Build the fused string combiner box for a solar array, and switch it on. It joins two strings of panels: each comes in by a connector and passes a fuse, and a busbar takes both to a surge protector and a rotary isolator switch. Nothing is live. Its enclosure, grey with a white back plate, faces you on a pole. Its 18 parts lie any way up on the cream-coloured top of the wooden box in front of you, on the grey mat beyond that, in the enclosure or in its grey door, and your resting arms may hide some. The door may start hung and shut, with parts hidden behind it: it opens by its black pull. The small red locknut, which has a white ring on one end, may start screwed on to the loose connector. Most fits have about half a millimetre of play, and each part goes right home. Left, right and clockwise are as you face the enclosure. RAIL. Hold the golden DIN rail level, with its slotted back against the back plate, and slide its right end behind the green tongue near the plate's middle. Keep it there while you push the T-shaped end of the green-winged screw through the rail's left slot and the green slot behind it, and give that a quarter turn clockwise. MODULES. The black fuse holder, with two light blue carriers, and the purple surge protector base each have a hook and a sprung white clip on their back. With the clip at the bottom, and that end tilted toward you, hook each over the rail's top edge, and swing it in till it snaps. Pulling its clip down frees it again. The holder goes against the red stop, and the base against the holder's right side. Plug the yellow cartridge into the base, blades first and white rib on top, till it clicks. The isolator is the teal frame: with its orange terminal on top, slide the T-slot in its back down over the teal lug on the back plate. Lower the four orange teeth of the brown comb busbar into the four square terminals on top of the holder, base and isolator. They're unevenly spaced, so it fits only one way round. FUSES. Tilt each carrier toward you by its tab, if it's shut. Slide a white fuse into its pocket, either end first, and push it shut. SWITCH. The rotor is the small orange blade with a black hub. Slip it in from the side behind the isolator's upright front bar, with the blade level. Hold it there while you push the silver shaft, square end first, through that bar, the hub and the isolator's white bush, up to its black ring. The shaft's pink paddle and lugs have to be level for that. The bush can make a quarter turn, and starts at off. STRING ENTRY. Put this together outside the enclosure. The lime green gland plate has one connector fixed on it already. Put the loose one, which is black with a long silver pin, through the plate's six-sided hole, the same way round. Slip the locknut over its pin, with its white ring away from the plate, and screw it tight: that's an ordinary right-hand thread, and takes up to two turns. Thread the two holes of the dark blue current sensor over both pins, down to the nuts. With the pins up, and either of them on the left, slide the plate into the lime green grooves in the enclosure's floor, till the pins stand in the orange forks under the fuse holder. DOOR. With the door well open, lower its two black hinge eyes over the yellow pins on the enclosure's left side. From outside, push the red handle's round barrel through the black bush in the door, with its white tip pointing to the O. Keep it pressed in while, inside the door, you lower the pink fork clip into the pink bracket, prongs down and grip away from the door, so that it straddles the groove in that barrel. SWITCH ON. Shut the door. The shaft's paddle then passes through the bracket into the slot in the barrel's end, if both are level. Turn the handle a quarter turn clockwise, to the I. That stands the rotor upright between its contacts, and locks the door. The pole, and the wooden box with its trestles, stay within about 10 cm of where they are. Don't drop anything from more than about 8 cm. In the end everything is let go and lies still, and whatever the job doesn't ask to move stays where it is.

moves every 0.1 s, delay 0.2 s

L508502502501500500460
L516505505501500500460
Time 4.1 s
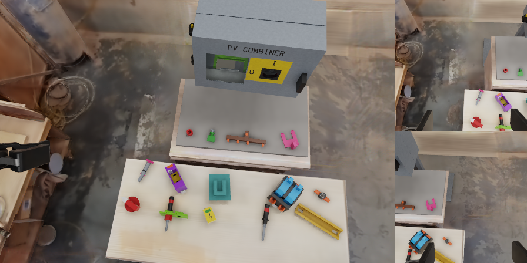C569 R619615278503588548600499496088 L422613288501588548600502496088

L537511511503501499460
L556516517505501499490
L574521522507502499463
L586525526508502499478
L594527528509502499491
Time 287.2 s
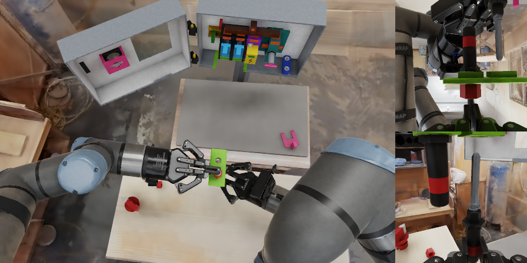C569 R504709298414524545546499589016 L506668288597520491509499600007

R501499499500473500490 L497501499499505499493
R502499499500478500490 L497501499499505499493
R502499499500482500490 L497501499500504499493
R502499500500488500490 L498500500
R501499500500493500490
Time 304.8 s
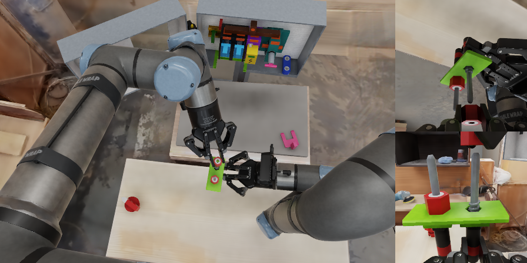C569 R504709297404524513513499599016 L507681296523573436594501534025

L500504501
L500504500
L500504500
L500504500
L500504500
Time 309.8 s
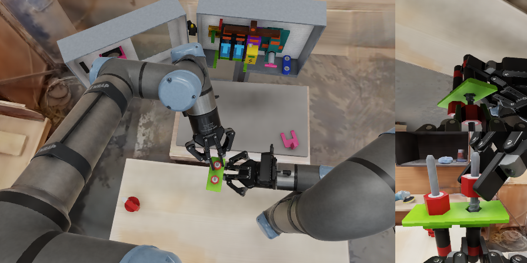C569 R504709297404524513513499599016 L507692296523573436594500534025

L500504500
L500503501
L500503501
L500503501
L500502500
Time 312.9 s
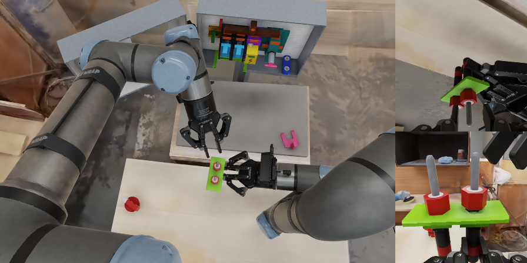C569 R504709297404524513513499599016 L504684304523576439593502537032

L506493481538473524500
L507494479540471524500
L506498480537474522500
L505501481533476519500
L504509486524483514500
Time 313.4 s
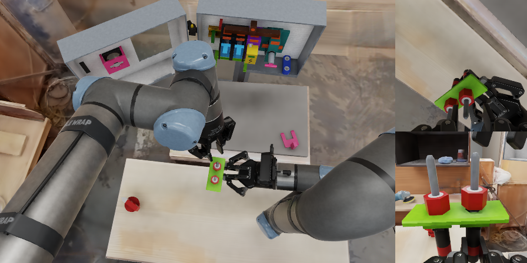C569 R504709297404524513513499599016 L505682301513596474580506560032

L502516490516489509500
L501522494510494505500
L501526497505497502500
L500527498503498501500
L500528499
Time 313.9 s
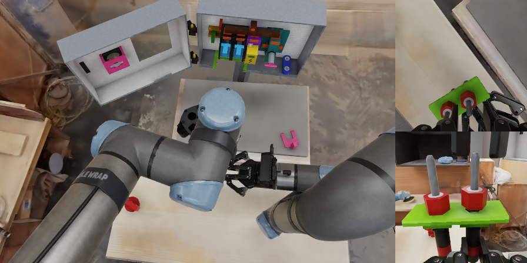C569 R504709297404524513513499599016 L506685297501600499568500573032

L500524499
L500519499
L500513499
L500508499
L500505499
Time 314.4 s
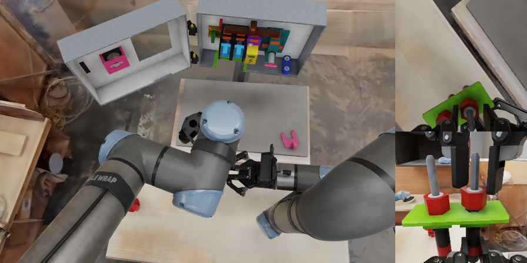C569 R504709297404524513513499599016 L506692297500600501567499574032

L500503499
L500502499
hold
hold
hold
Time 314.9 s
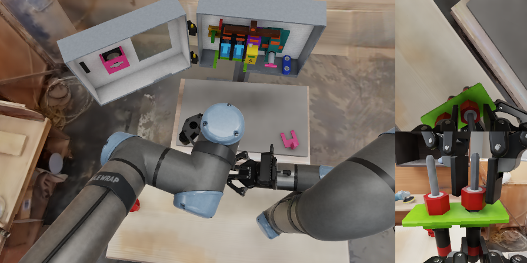C569 R504709297404524513513499599016 L506693297500600501567500574032

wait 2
L500499500500501500468
L500499500500502500468
L500499500500503500468
L500499500500504500490
L500498500500522500477
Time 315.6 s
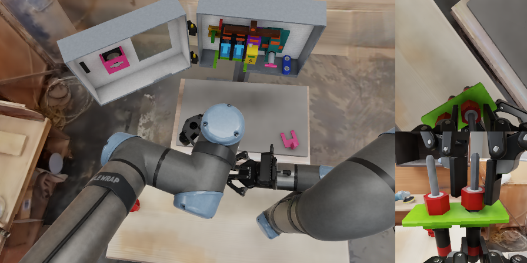C569 R504709297404524513513499599016 L506694297500600500568500574028

L500498500500540500477
L500498500500556500477
L500498500500567500490
L500499501500573500490
L500499501500575500490
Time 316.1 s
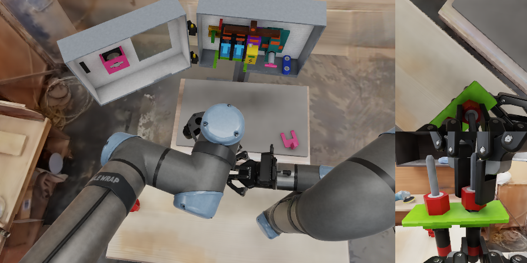C569 R504709297404524513513499599016 L506694297500600500589500546023

L500499501500576500490
L500499501500577500490
L500500501500577500490
L500500501500577500490
L500500501500577500490
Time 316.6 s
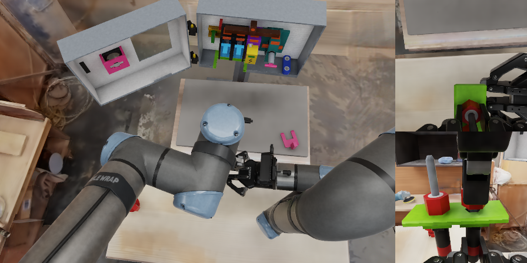C569 R504709297404524513513499599016 L506693297500600500597500476023

L500500501501578500490
L500500500501558500514
L500500501501539500510
L500500501501516500510
L500499501500500500510
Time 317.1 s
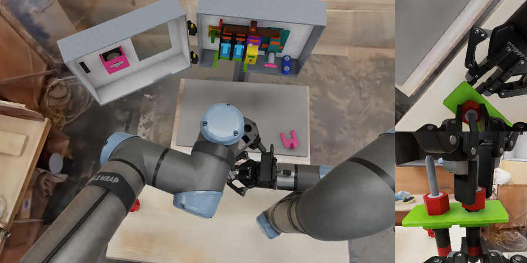C569 R504709297404524513513499599016 L506694296500600500553500415023

L500499501500473500509
L500500500500450500500
L500500501500432500500
L500500501500420500500
L500500501500415500500
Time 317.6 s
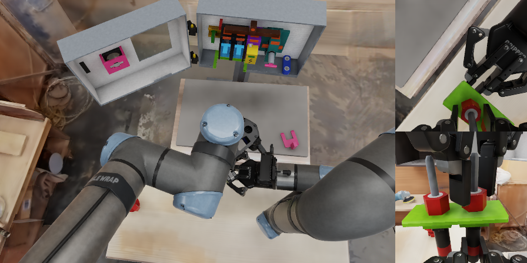C569 R504709297404524513513499599016 L506694296500600500560500420033

L500500501500412499500
L500501501500410499500
L501501501500409499500
L501501501500408499500
L500501500500406500500
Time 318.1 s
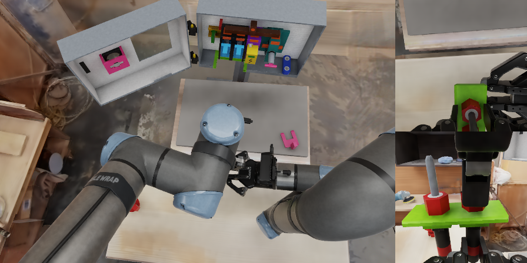C569 R504709297404524513513499599016 L506694297500600500600500492033

L500501500500427500467
L500501500500448500467
L500501500500468500467
L500501500500485500490
L500500500500513500476
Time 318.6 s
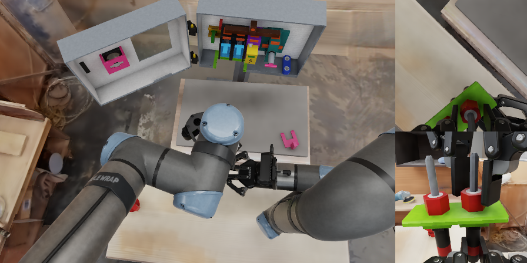C569 R504709297404524513513499599016 L506694297500600500576500565028

L500500500500536500476
L500500500500555500476
L500500500500566500490
L500500500500572500490
L500500500500575500490
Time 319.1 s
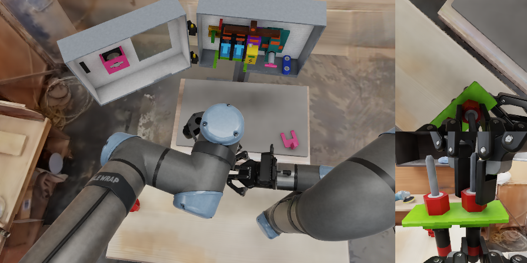C569 R504709297404524513513499599016 L506694297500600500586500551024

L500501500500576500490
L500501500500577500490
L500501500500577500490
L500501500500577500490
L500501500500577501490
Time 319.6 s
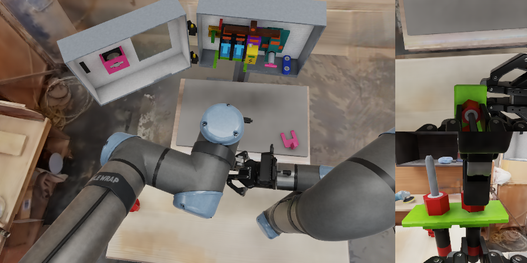C569 R504709297404524513513499599016 L506694297500600500597500476024

L500501500500578501490
L500501500501559500490
L499501500500540500490
L499501501500523500490
L499501501500511500490
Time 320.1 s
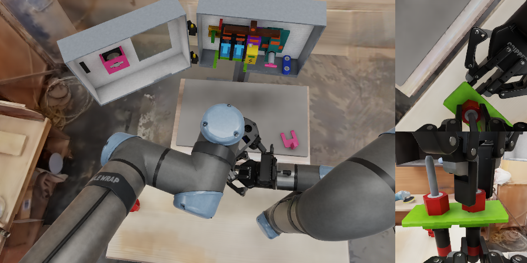C569 R504709297404524513513499599016 L506694297500600500553500415024

L499500501500505500490
hold
hold
L500500500500499500514
L500500500500498500509
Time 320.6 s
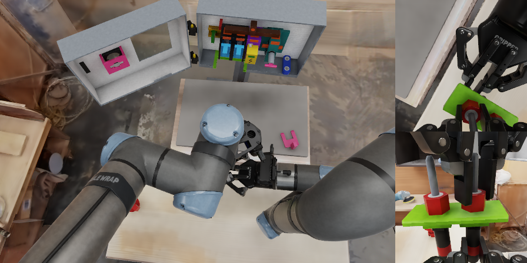C569 R504709297404524513513499599016 L506694297500600500539500408024

L500500500500492500509
L500500500500487500509
L500501500500467500508
L501501500500448500500
L501501500500431500500
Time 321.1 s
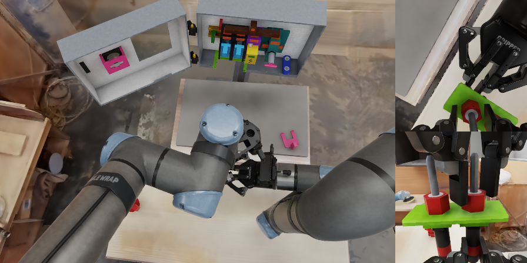C569 R504709297404524513513499599016 L506694297500600500544500410033

L501501500500420500500
L501501499500415500500
L501501499500412500500
L501501499500411500500
L501501500500409499500
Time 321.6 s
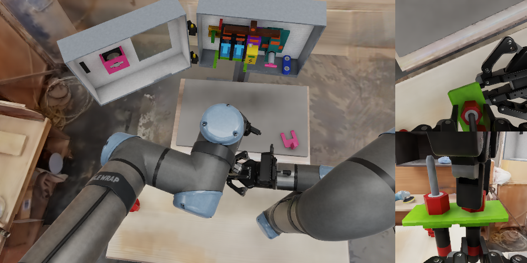C569 R504709297404524513513499599016 L506694297500600500594500467032

L501501500500408499500
L501502500500407499500
L501502499500427499468
L501501499500448500468
L501501499500469500468
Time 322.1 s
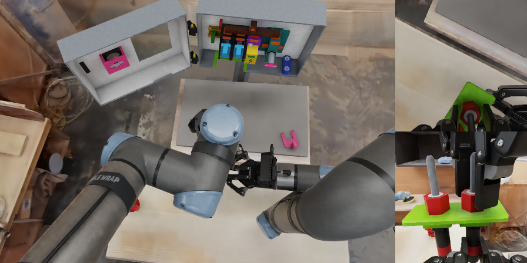C569 R504709297404524513513499599016 L506694297500600500586500551032

L501501499500486500490
L501500499500514500475
L501499499500536500475
L501500499500555500475
L501500499500567500490
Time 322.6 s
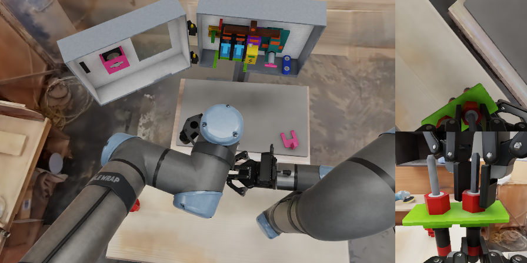C569 R504709297404524513513499599016 L506695297500600500573500569025

L501500499500573500490
L501500499500576501490
L501500499500577501490
L500500499500577501490
L500500499500578501490
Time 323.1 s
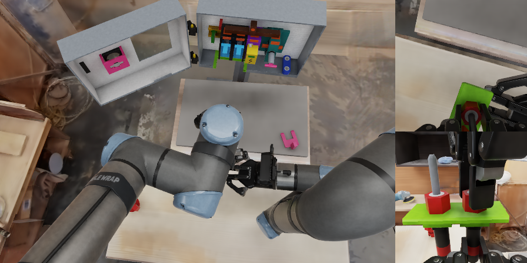C569 R504709297404524513513499599016 L506695297500600500600500501025

L500501499500578500490
L500501499500578500490
L501501499500578500490
L501501499500558500514
L500500499500539500508
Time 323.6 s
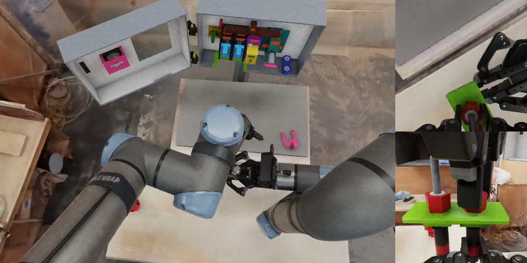C569 R504709297404524513513499599016 L506695297500600500569500428025

L500500499500516500508
L500500499500500500508
L500500499500473500507
L501500500500450500500
L501500500500432500500
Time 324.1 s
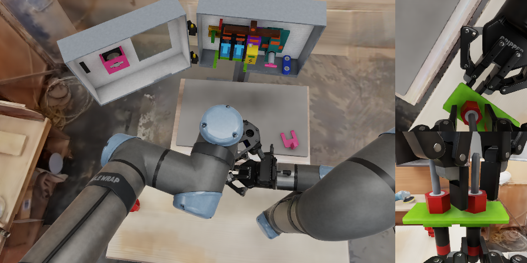C569 R504709297404524513513499599016 L506695297500600500546500411034

L501501500500421500500
L501501499500415500500
L501500500500413499500
L501500500500411499500
L501500500500410499500
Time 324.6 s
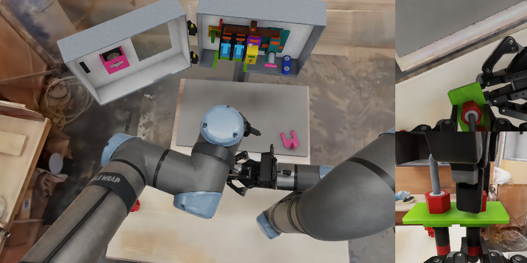C569 R504709297404524513513499599016 L506695297500600500591500459033

L501500500500408499500
L501500500500407499500
L501500499500428500467
L501500499500448500467
L501500499500469500467
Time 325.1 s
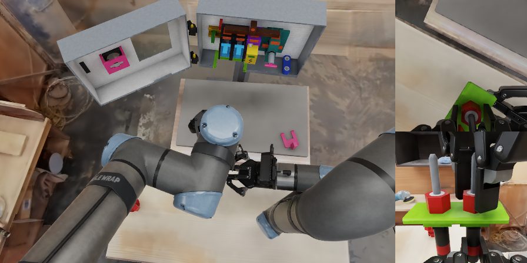C569 R504709297404524513513499599016 L506695297500600500590500544033

L501500499500486500490
L501500499500514500475
L501499500500536500475
L501499500500555500475
L501499500500567500490
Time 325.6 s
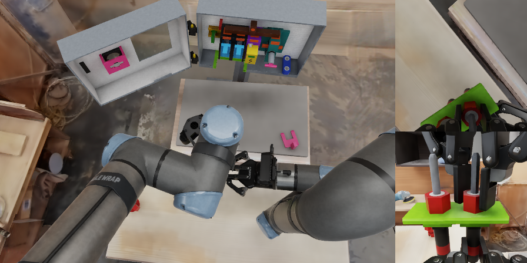C569 R504709297404524513513499599016 L506695297500600500573500568025

L501500499500573500490
L501500500500576500490
L501500500500577500490
L501500500500577500490
L501500500500577500490
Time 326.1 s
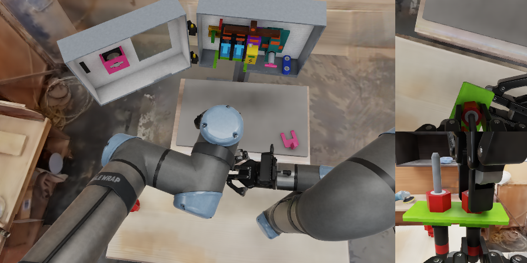C569 R504709297404524513513499599016 L506695297500600500600500508025

L500500500500500500490
L500500500500500500490
L500500500500485500490
L500500500500482500490
L500500500500488500490
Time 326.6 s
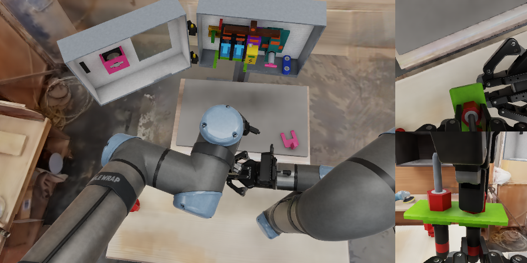C569 R504709297404524513513499599016 L506695297500600500590500457025

L500500500500494500490
L500500500500497500490
hold
hold
hold
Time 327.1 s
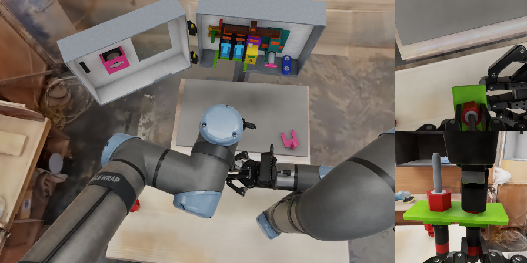C569 R504709297404524513513499599016 L506695297500600500595500468025

L501500500500500500514
L501500499500500500508
L501500499500501500508
L500500500500501500508
L500500500500501500507
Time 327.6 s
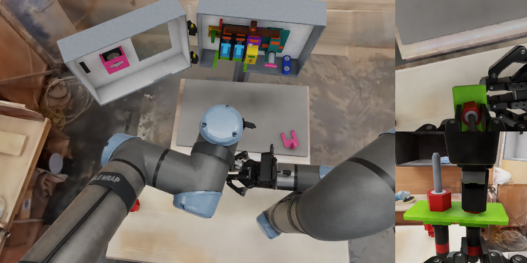C569 R504709297404524513513499599016 L506695297500600500595500469025

L500500500
hold
hold
L500495500
L500491500
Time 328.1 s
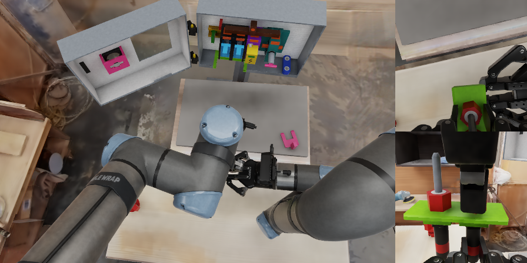C569 R504709297404524513513499599016 L506695297500600500595500468032

L500479500
L500467501
L501457502
L502451503501499500500
L519458521508498498500
L535466538515496496500
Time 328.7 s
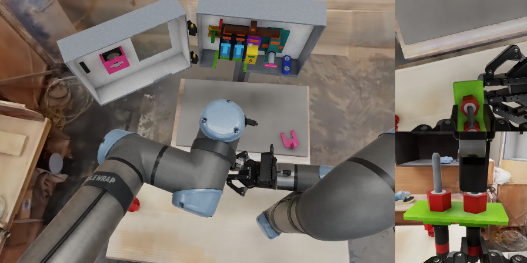C569 R504709297404524513513499599016 L506688297500600500595500468032

R507495500500502499490 L550476555521495494513
R515491500500503499490 L561483567525494493513
R535477500500507498490 L566487573527494493513
R552465500500510497490 L569489576528494492513
R569454500499514496490 L570489577528494492505
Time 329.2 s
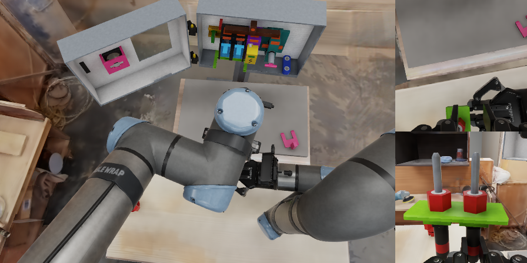C569 R506709297404525514514499599016 L516680309503599515596501472037

R580447499499516495490 L571490578529494492500
R587443499498517495490 L571490578529494492500
R591441498498518495490 L571490578529494492500
R592440498498518495490 L569490575528494492500
R593439498498518495490 L567490572527494493500
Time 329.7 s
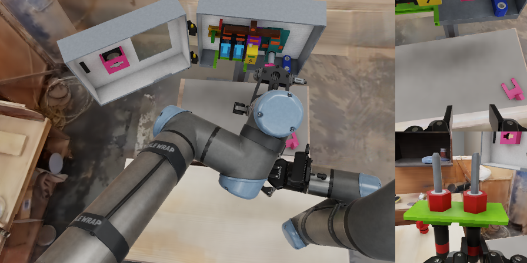C569 R526695298408529527528499596016 L537677332508590544597502478046

R593439497498518495490 L555492559522495494500
R592438497497518495490 L544493547518496495500
R592438497497518495490 L529496531512497496500
R591437497496518495490 L518497519507498498500
R591436497496518495490 L509498510504499498500
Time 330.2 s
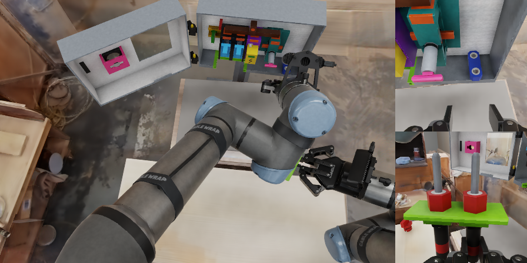C569 R554677298416534543545499589016 L554674352510575565599501483046

R591436497496518496490 L505499505
R590435497496518496490 L502499503
R590434497496518496490 L501499502
R590434497496519496490
R590433497496519496490
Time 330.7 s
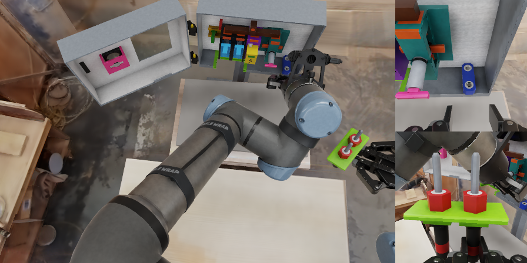C569 R581658299428540556561500579016 L557674356511572569599500484046

R588434497496518496490
R587436497496518496490
R572446497497515497490
R559456497498512497490
R539470497499508498490
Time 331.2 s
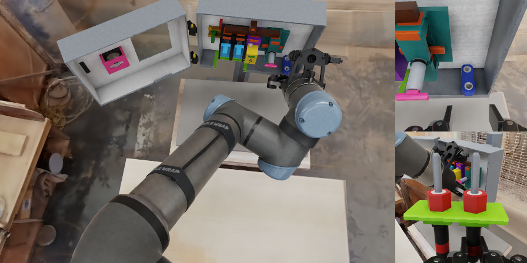C569 R608639299441546567575501566016 L558674356511571569599500485046

R524481498499504499490
R512489499
R506494499
R502496499
R501497499
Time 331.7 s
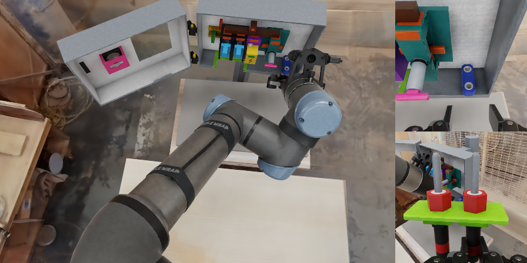C569 R619631299448548571581500559016 L558674356511571569599500485046

R500498500
hold
hold
hold
hold
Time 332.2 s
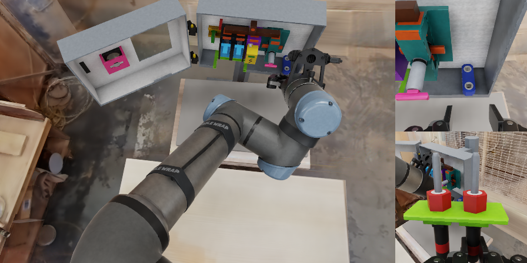C569 R620630299448548571580500559016 L558674356511571569599500485046

hold
L502504504501499501500
L503508508
L506516516501497501500
L508524524501497501500
L508529529501497500500
L507532532
L506530530
L504528527
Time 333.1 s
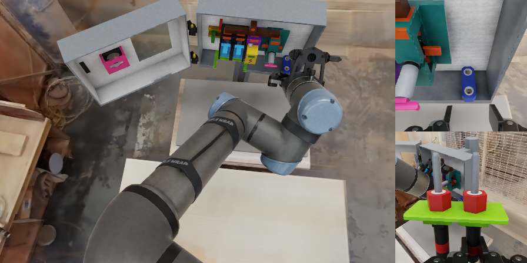C569 R620630299448548571580500559016 L559679362509571570599501487046

L503522521
L502516515
L502511510
L501507506
L501505504500500500460
